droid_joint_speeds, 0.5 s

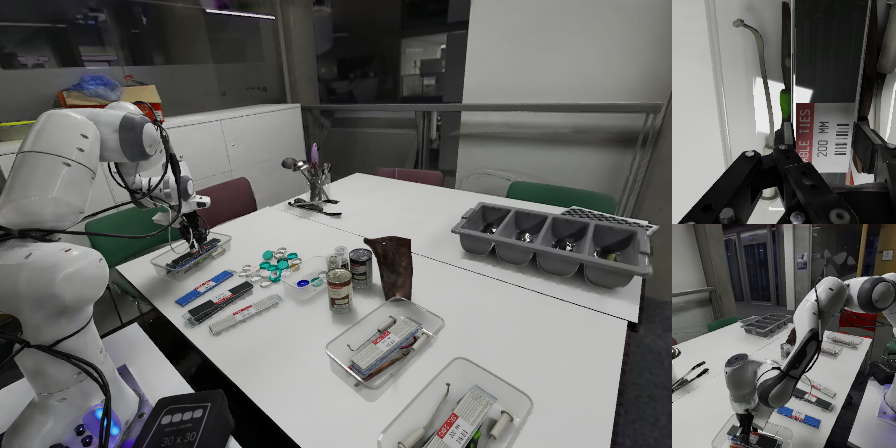R joints 37 43 13 -95 -12 137 41, 456 507 52, -1 -1 -100, -26 97 0, 48. Camera 27 -674 627, 65 64 -41, 68 -73 -7

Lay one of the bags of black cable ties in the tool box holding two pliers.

[0.00, 0.00, 0.00, 0.00, 0.00, 0.00, 0.00, 0.21]
